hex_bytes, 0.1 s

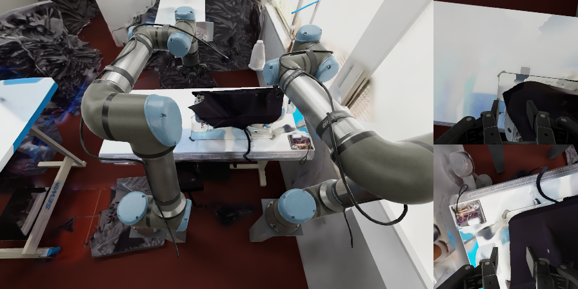R 301 658 638, 0 100 0, -98 0 22, 45. L -128 660 774, 0 100 0, 99 0 12, 45. Camera 928, -1 85 52, 100 2 0

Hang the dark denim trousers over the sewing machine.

7E77927388008008007BB80A79073D8008008007C6
